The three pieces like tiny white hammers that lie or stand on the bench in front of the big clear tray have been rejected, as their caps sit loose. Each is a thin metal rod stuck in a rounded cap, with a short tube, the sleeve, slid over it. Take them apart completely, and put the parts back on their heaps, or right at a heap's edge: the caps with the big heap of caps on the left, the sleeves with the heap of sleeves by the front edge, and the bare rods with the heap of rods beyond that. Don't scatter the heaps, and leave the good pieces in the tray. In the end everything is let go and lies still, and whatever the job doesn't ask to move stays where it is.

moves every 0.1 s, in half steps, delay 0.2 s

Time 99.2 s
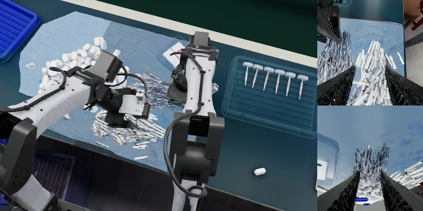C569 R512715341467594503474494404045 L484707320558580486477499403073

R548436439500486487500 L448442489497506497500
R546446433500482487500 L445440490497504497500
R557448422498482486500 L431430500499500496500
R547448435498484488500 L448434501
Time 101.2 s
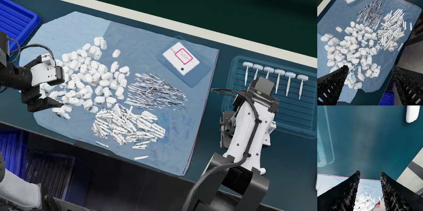C569 R550711300493599492493492401045 L428690336554583512520501402093

R560472463508482479500 L448476500490480501500
R557476461508480479500 L450476501489480499500
R559478454508480479500 L441474506489476499500
R560474458508482479500 L446476502489476499500
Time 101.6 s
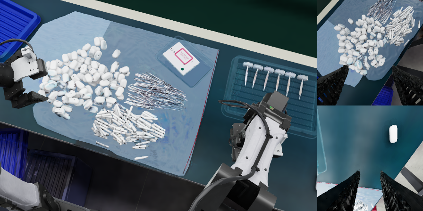C569 R557711293498600493496493400045 L418688339551584519530503405093

R543472478507484481500 L473480494489484497500
R538470486507484481500 L483482493488486495500
R534472487507486483500 L483482493488486495500
R534472481505488484500 L480482496488484495500
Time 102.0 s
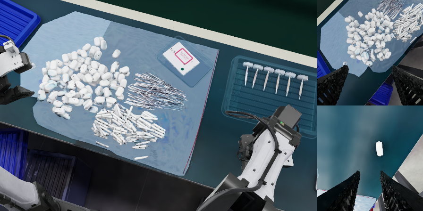C569 R563712287503600493500493400045 L409686341547585523538504408093

R534470481506490486500 L482482495489484497500
R531470486506490486500 L487482493489486497500
R527470487506490486500 L489482493490488495500
R526470488506490486500 L489482493490488495500
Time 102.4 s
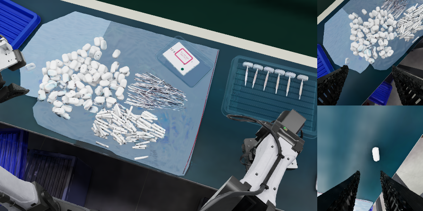C569 R566713284505600494503494400045 L404686343545585525543504410093

R526470488506492486500 L487484493490488495500
R526470490506492486500 L493484492490488495500
R523470493507492487500 L499484490490490495500
R518468497507494487500 L505486488490492495500
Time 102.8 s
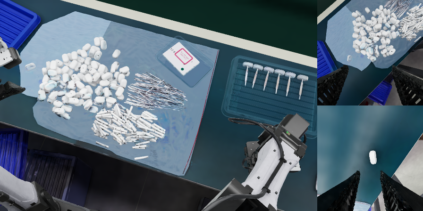C569 R568713283507600494504494400045 L402685343545586526546504411093

R516468497507494487500 L505486490490494495500
R514468498505494488500 L505486490490494495500
R514468498505494488500 L507486489490494495500
R513472500503496491500 L507490489492494496500
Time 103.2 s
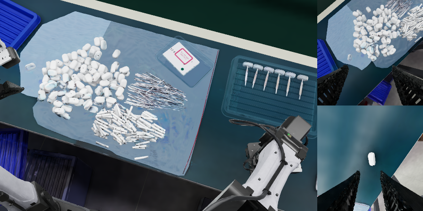C569 R568713282508600495505494400045 L401685343544586526547503412093

R510484499503498495500 L507494489494496495500
R506494500 L505494494
L503496497
L500496500
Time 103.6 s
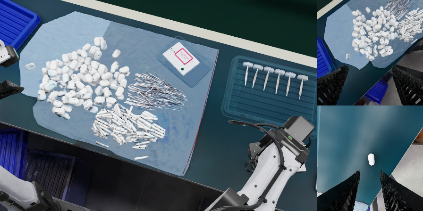C569 R570709282512599497507496400045 L402684342545586524549499413093

R501498504 L501496502
R501498504 L501496502
R501498504 L501496502
L501496502
L501496502
L499496503
L499496503
L501496502
L501496502
L501496502
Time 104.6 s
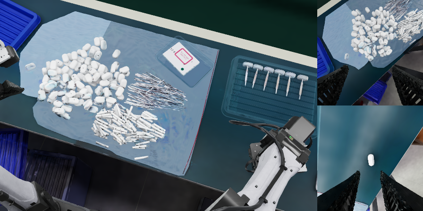C569 R570709282512599497507496400045 L402684342546586524550498413093

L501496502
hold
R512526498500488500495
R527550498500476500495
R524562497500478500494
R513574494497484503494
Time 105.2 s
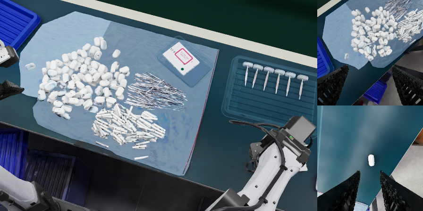C569 R571709282513599498509496400042 L402684342546586524550498413093

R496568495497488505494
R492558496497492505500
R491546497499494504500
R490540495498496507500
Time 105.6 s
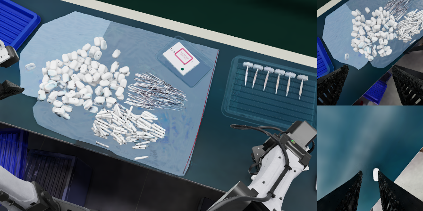C569 R574715282515599498515496401035 L402684342546586524550498413093

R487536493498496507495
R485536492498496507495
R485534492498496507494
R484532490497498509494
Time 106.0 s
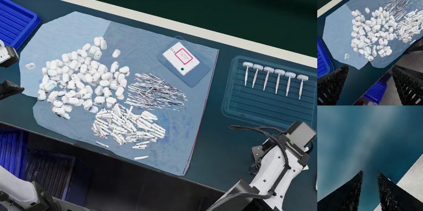C569 R575716283516599499516497401032 L402684342546586524550498413093

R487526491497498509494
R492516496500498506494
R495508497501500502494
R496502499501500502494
